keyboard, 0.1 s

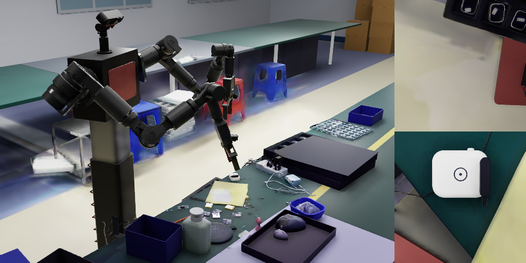R 159 779 1715, 32 94 7, 21 0 -98, 81. L 161 730 2230, -2 100 1, -31 0 -95, 86. Camera 843, 0 34 94, 100 0 0

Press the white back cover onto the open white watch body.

R> r7 w1 z5
